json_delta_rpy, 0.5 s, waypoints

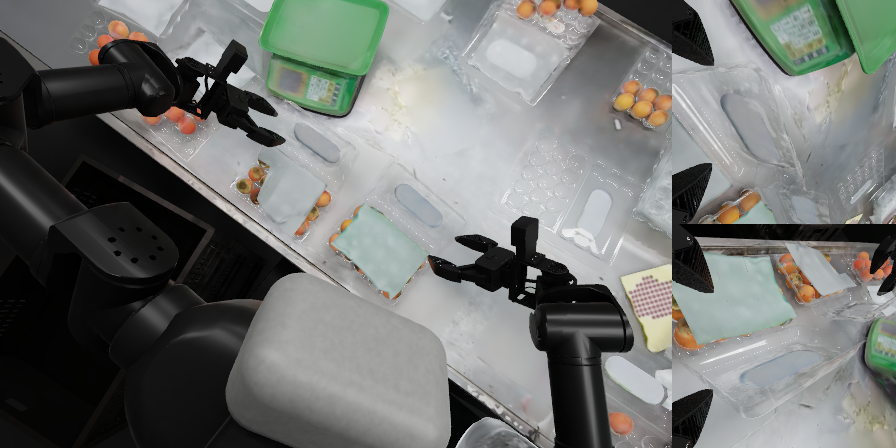R 388 -74 109, -6 74 -67, 87 -29 -40, 92. L 383 386 110, 40 -62 -67, -51 -76 40, 92. Camera 146 31 1002, 15 12 -98, 63 -78 0

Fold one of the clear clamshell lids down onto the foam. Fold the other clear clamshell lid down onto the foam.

{"right": {"position": {"x": -26.8, "y": -1.4, "z": 11.8}, "rotation": {"roll": 0.3, "pitch": -5.6, "yaw": 5.4}}, "left": {"position": {"x": -31.7, "y": -4.2, "z": 10.5}, "rotation": {"roll": 2.8, "pitch": -4.5, "yaw": -5.7}}}
